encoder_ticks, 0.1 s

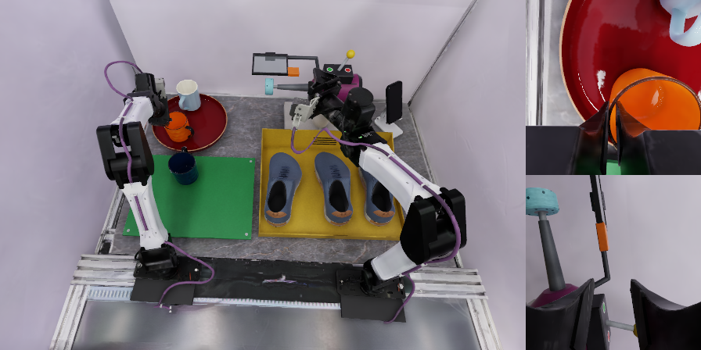R joints 22 91 70 22 -19 -81, 468 -81 362, 74 67 4, 7 -13 99, 41. L joints 14 124 100 -31 1 1, 513 427 76, 56 11 -82, 21 -98 1, 7. Camera -165 19 903, 50 2 -86, 7 -100 2
2298,3079,2847,2301,1837,1121,41,2204,3460,3184,1698,2061,2063,7

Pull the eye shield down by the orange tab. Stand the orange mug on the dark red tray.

2275,3071,2854,2307,1848,1285,50,2204,3464,3178,1700,2050,2063,25
